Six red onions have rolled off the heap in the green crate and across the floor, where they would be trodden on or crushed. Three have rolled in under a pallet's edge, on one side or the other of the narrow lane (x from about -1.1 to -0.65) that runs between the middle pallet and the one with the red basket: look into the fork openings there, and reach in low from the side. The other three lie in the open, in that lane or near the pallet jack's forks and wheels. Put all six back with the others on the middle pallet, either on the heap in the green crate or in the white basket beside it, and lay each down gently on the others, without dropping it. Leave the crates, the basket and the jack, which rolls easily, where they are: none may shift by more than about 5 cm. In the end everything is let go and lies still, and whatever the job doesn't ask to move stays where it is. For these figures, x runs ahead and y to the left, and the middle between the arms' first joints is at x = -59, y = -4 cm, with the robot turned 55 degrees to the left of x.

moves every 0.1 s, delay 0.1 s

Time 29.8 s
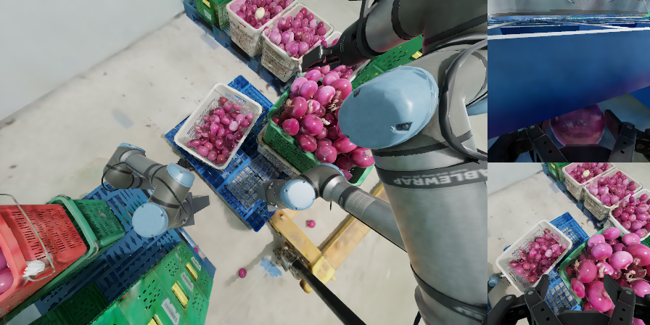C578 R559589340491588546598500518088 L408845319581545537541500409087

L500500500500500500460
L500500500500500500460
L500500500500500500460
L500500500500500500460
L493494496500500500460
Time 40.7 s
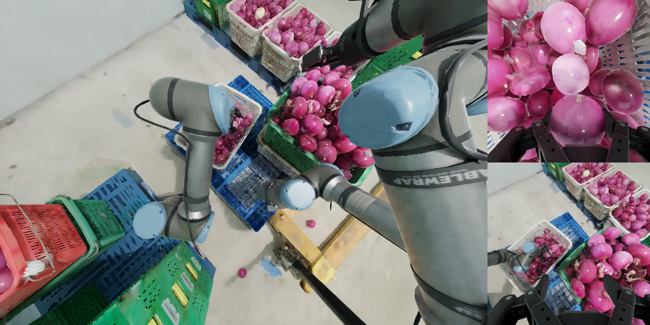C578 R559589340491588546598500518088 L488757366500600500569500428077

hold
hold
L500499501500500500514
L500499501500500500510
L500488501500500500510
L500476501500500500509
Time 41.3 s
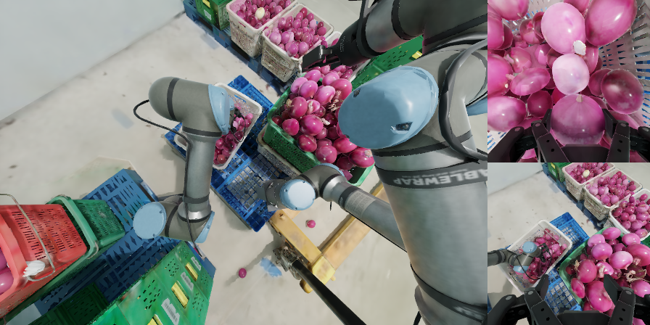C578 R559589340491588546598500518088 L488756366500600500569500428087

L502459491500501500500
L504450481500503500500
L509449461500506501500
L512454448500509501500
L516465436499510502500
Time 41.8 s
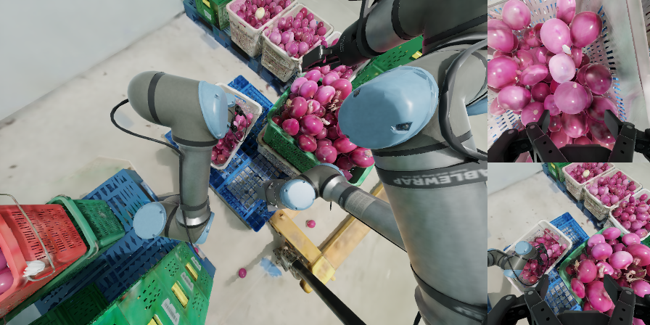C578 R559589340491588546598500518088 L490738357500600500566500425087

L518471433500511502500
L519482429500511502500
L519488428500512502500
L519496427499512502500
L519500427499513502500
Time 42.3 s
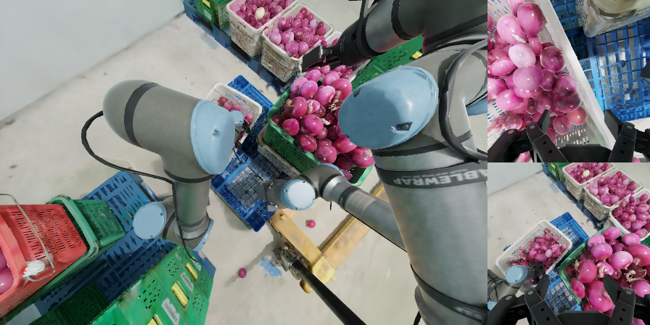C578 R559589340491588546598500518088 L498727322496600499550501413087

L517507426498513502500
L515511427498513502500
L513517427497513502500
L512522427497513502500
L510528429496513501500
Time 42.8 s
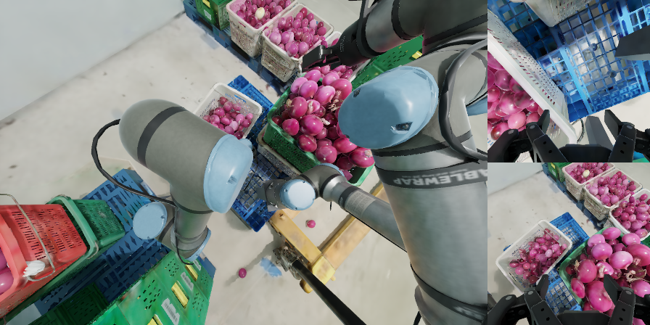C578 R559589340491588546598500518088 L505732289493600497531499405087

L508531430496513501500
L505533431495513501500
L505533431495514502500
L504532430496514501500
L505531429496515500500
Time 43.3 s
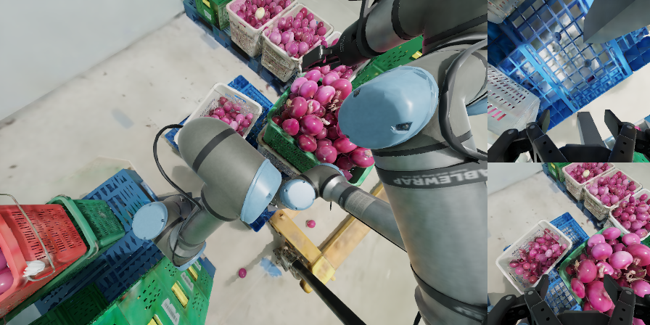C578 R559589340491588546598500518088 L508745261491599493513494401087

L504530429496515500500
L505530429496516500500
L505530429497517499500
L506530428497517498500
L505530429496517497500
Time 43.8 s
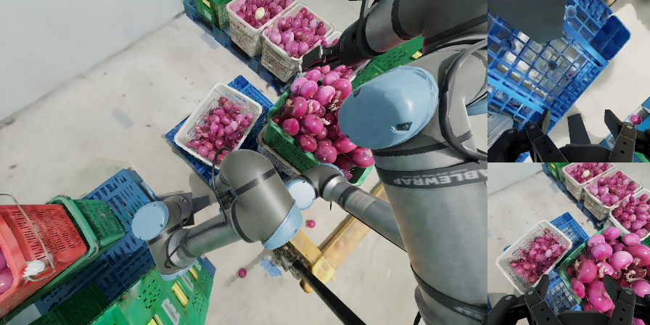C578 R559589340491588546598500518088 L511760226490599490484488402087

L505529429496517497500
L505529429496518496500
L505530429496518496500
L504531429495519495500
L504531430495519495500
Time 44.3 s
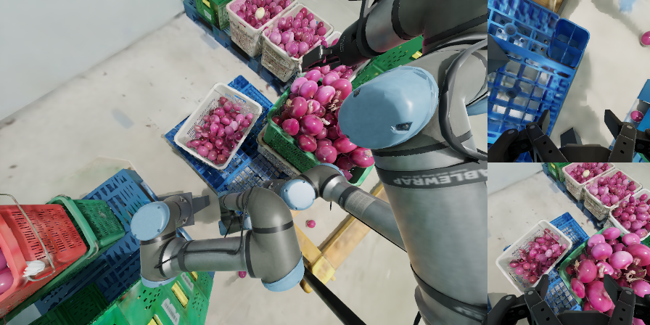C578 R559589340491588546598500518088 L513773193493599486457484411087

L504531430495519494500
L504532430494518494500
L503534430493518494500
L502535431492519494500
L502536432492520493500
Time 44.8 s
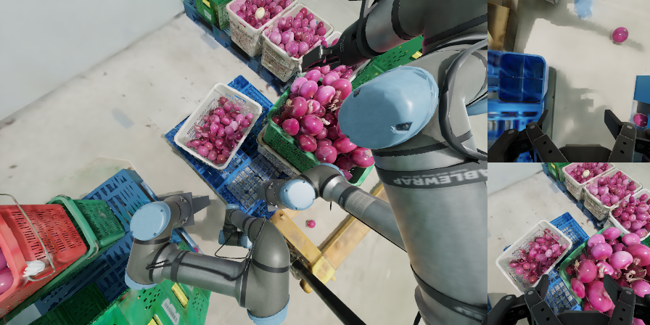C578 R559589340491588546598500518088 L515787161497597477432482429087

L502536432491519492500
L502537432490519492500
L501537432489519492500
L500538433489520491500
L499538433489519491500
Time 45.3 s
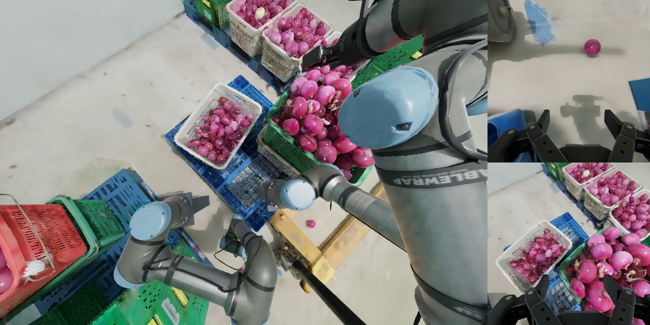C578 R559589340491588546598500518088 L516801133500593464413482454087

L499538433489520490500
L499538433489520490500
L498536437489519490500
L497534440489518491500
L497529450491515492500
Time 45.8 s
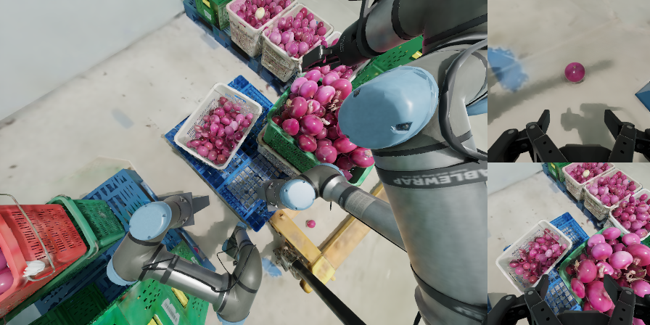C578 R559589340491588546598500518088 L517819100501584446401493488087

L497524458492513493500
L497517473495508495500
L496512481496506497500
L497507492499503499500
L497504497
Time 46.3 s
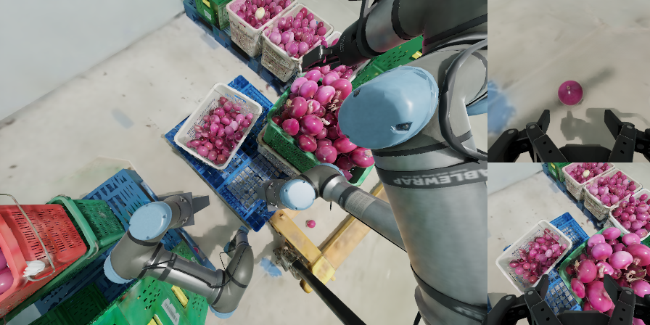C578 R559589340491588546598500518088 L516825087499579438400500502087

L498503502
L499502501
hold
L499501501
L498501501
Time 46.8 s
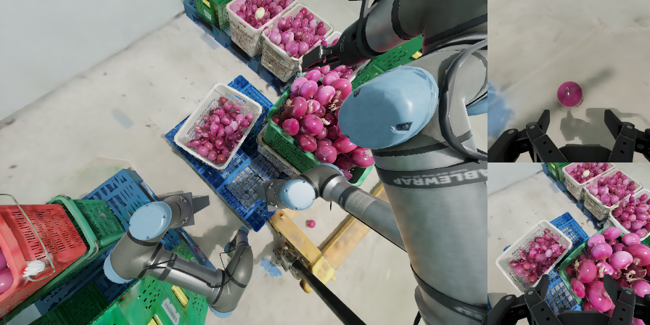C578 R559589340491588546598500518088 L516826087499579439400500502087

L498501501
hold
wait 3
L503507493
L505514487
L508525477
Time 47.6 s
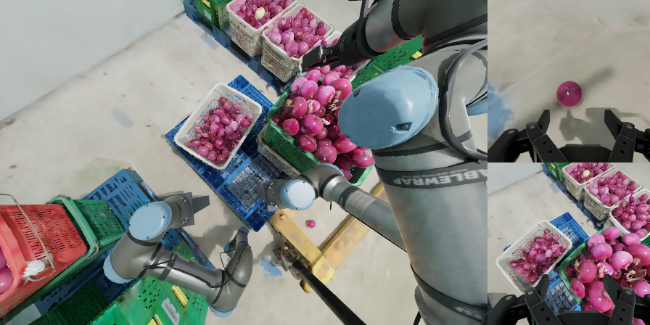C578 R559589340491588546598500518088 L516828085499579439400500502087

L508529474
L506532472
L502530475
L500528478
L500526480
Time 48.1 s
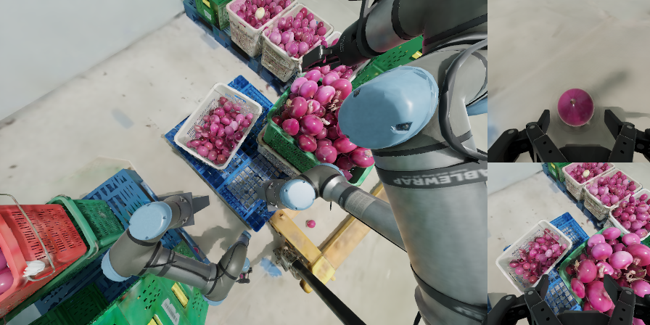C578 R559589340491588546598500518088 L518840074499579439400500502087

L500520486
L499514490
L499506496
L500502498
hold
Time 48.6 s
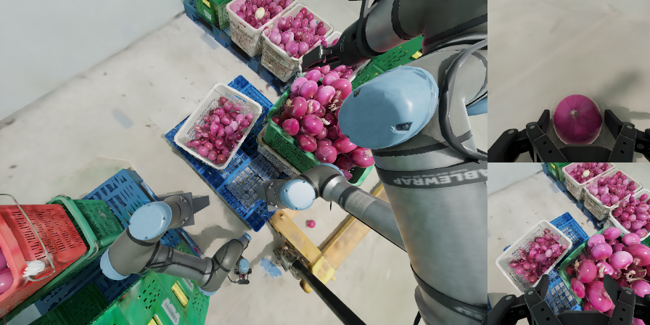C578 R559589340491588546598500518088 L518847069499579439400500502087

hold
hold
L501499500500500500460
L501499500500500500460
L501499499500500500460
L501499499500500500460
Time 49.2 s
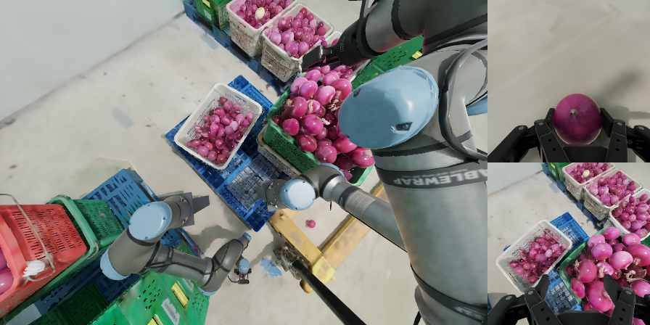C578 R559589340491588546598500518088 L518847069498579439400500502072

L501489503500500500460
L500480507500500500460
L501461514500499500490
L501450519
L502444535503492506490
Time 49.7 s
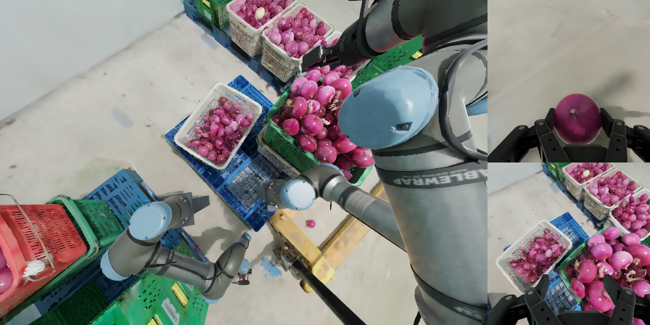C578 R559589340491588546598500518088 L518836074499579439400499501072

L503448548506486511490
L503453560509479515490
L502456562509478515490
L501459563509477515490
L500460564509476515490
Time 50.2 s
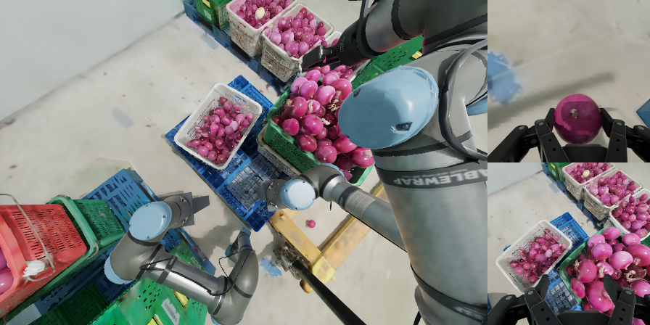C578 R559589340491588546598500518088 L519816096498585448405482475072

L500462566509476515490
L499463567509476515490
L499464567508476514490
L497463567508476513490
L496464567507475512490
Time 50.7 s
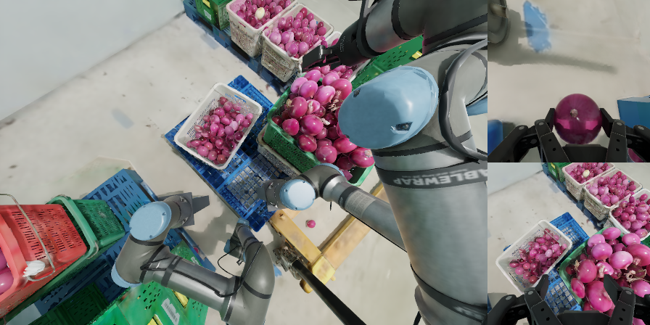C578 R559589340491588546598500518088 L519799126495591459427469439072

L496464567507475512490
L496465567507475512490
L496465568507476511490
L494466568506476510490
L493466568506476510490
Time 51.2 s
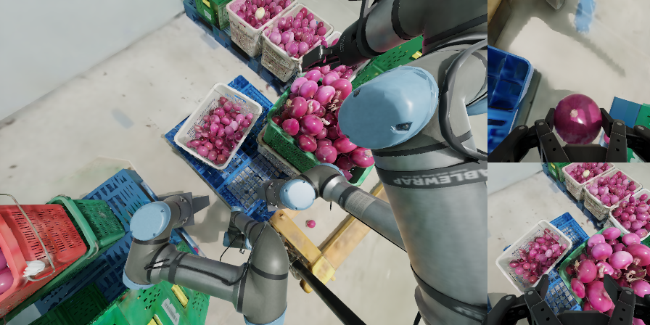C578 R559589340491588546598500518088 L517781160492594468466467412072

L493466567506475509490
L493465567506475509490
L492466567506475508490
L492466568505475508490
L492467568505475507490
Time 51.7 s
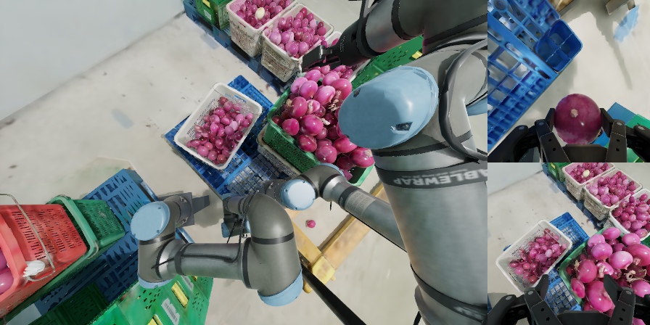C578 R559589340491588546598500518088 L514766191491596473508474404072

L491467568505475506490
L491468568506475506490
L490468568506475506490
L490468569505475505490
L489469569505475504490
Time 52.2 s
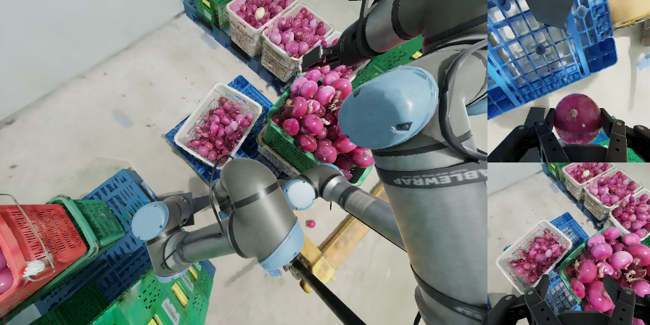C578 R559589340491588546598500518088 L510751222491597478547484413072

L488470569505475504490
L488471569506475504490
L487471569506475503490
L486472569506474503490
L485473570505474502490
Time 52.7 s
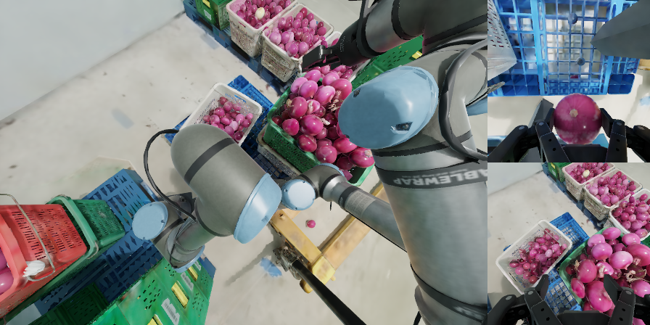C578 R559589340491588546598500518088 L505738254494598484578494437072

L485475571505475502490
L484477571506475501490
L483478571506475502490
L481481572505474501490
L480484573505475501490
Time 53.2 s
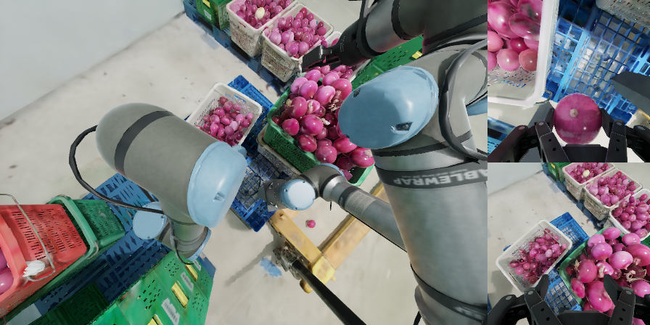C578 R559589340491588546598500518088 L499728283497599490595500469072

L478491572505475501490
L478495572505475501490
L478504572504474501490
L478509572503473500490
L480521569503474500490
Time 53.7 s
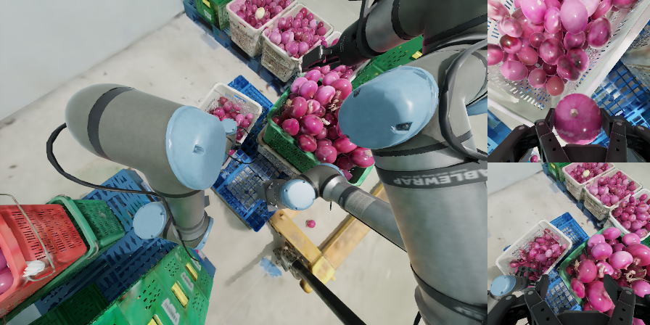C578 R559589340491588546598500518088 L489726319498600497599502513072

L482529567502474499490
L487540558502477499490
L489544552502479499490
L494544531501487500490
L496541518500492500490
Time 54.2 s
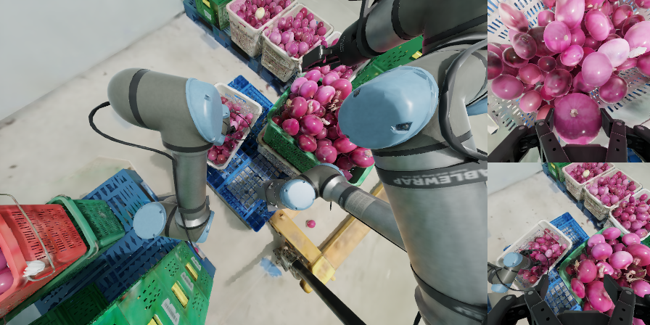C578 R559589340491588546598500518088 L483740343500600500590500544072

L499531504
L499523502
L500511500
L500506500
hold
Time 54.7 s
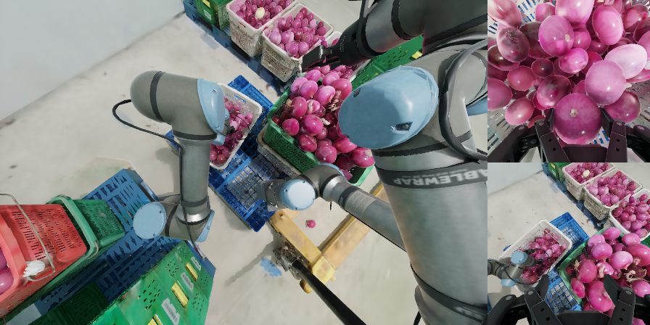C578 R559589340491588546598500518088 L482751346500600500588500548072

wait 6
L500501499500501500490
L500501499500502500490
L500502498500503500490
L500502498500504500490
L500503498500504500490
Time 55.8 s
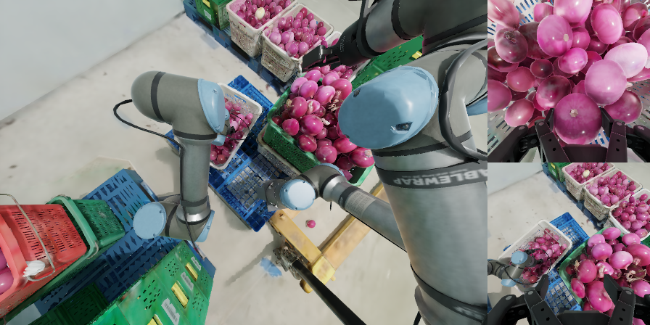C578 R559589340491588546598500518088 L482751346500600500589500546072

L500503498500503500490
L500503498500502500490
L501502498500503500490
L501502498
L501503498500503500490
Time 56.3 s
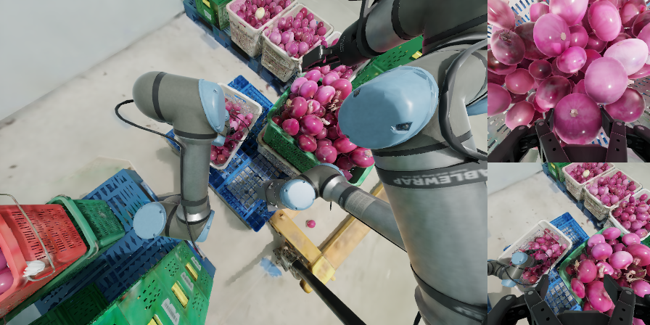C578 R559589340491588546598500518088 L483752346500600500591500542072

L500503498
L500503499
L500502499500502500490
L500503499
L500502499
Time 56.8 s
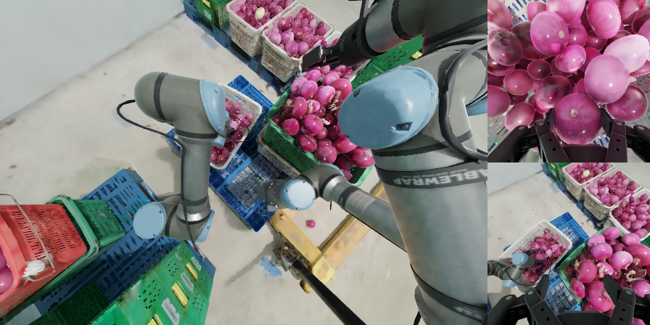C578 R559589340491588546598500518088 L483754345501600500592499539072

L500503499
L500502500
L500503499
L500502500
L500503500
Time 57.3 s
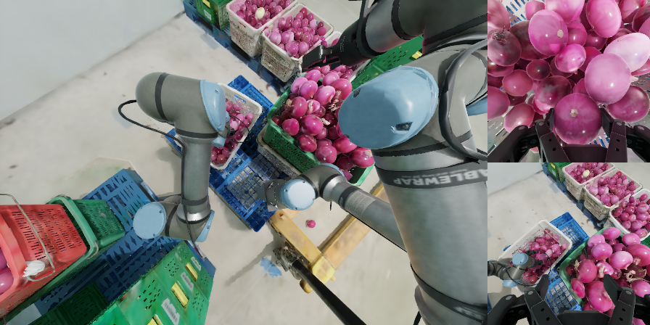C578 R559589340491588546598500518088 L483755345501600500592499539072

L500503500
L501503500
L500502500
L500502500
L500503500
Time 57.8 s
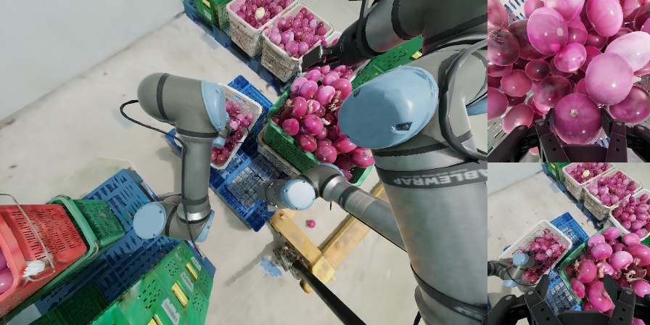C578 R559589340491588546598500518088 L483756345501600500592500539072

L500503500
L500503501
L500502500
L500502500
L500502500
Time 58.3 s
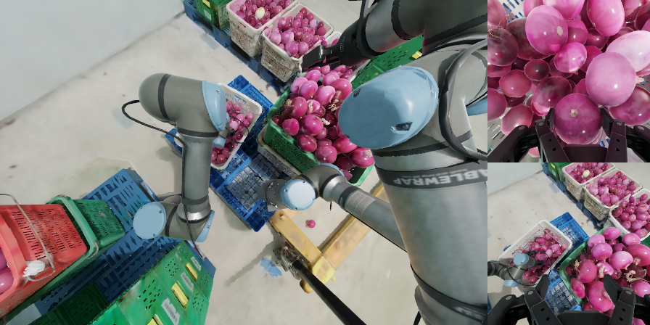C578 R559589340491588546598500518088 L483757345501600500592499539072

L500502500
L500502500
hold
L500502500
hold
L500502500
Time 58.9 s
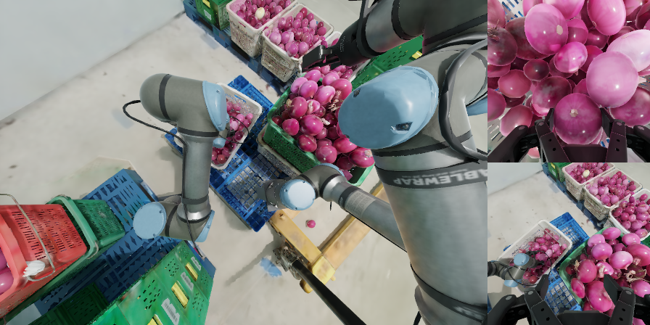C578 R559589340491588546598500518088 L483758345501600500592500539072

L500502500
L500502500
L500502500
L500502500
L500502501
